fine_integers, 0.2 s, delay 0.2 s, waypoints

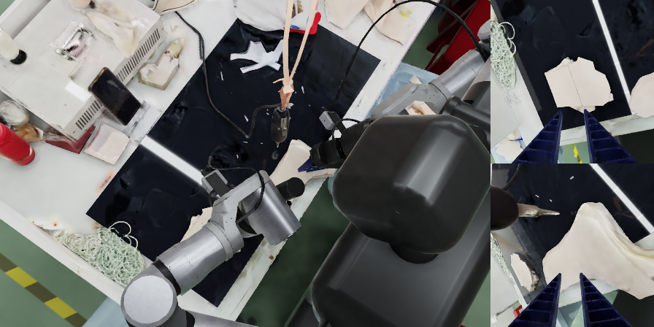R 218 -151 50, 50 38 -78, -54 -57 -62, 28. L 299 89 130, 32 12 -94, -34 -91 -24, 31. Camera 157 207 1226, 16 -23 -96, -83 -56 0
21829,-15052,5049,-23254,9803,-4432,2759,29870,8895,13013,-28687,5572,-4414,3051

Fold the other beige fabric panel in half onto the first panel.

22776,-18291,5630,-23087,9649,-4947,2758,28696,6978,11540,-28511,5991,-4172,3060
